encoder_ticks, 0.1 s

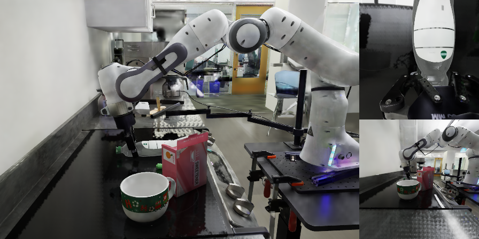R joints -8 57 -1 -67 -3 111 -13, 686 -115 14, -24 -2 -97, -9 100 0, 59. Camera 581 823 424, -7 -96 -29, -100 7 0
1957,2698,2041,1284,2016,3313,1901,59

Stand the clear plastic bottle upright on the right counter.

1957,2699,2041,1284,2016,3314,1902,18
